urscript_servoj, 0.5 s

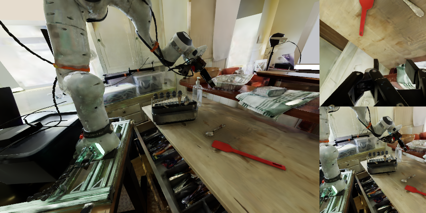R joints 48 11 -31 -119 -48 131 75, 621 75 281, 37 -55 -75, 50 80 -34, 42. Camera 291 -451 451, 5 90 -43, 99 -11 -11
servoj([0.8385, 0.1914, -0.5375, -2.0760, -0.8436, 2.2783, 1.3163])
rq_move(127)

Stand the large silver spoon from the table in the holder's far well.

servoj([0.5920, 0.3315, -0.4390, -1.9711, -0.3958, 2.4874, 0.5344])
